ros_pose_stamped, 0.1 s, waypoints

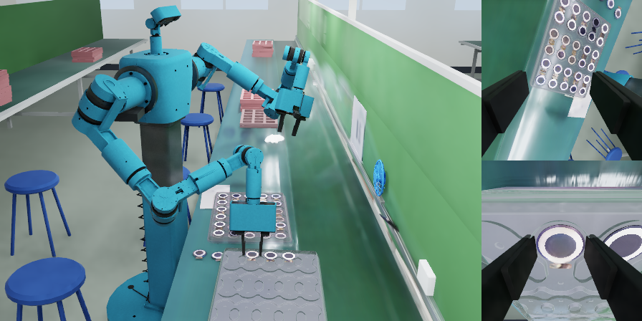R 503 -369 95, 5 -20 -98, 96 26 0, 45. L 460 189 324, -13 -37 -92, -74 -58 34, 58. Camera 938 -1680 900, -32 88 -34, 94 34 0
right_pose: {position: {x: 0.5028, y: -0.3688, z: 0.0949}, orientation: {x: 0.603, y: 0.791, z: -0.064, w: 0.082}}
right_gripper: {position: 0.0448}
left_pose: {position: {x: 0.4597, y: 0.1893, z: 0.3245}, orientation: {x: 0.888, y: -0.415, z: 0.017, w: 0.198}}
left_gripper: {position: 0.0582}

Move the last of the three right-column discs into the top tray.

right_gripper: {position: 0.0451}
left_pose: {position: {x: 0.4594, y: 0.1853, z: 0.3225}, orientation: {x: 0.886, y: -0.419, z: 0.017, w: 0.200}}
left_gripper: {position: 0.0577}
